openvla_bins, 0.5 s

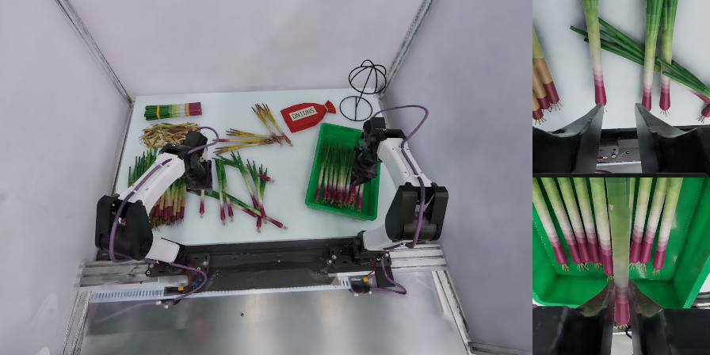R 308 10 955, -4 33 94, 97 25 -5, 13. L -214 46 954, 6 29 95, 99 -12 -2, 34. Camera 963, -1 -45 -89

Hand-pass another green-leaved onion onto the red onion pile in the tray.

130 137 145 127 130 127 32 126 133 134 128 126 129 99
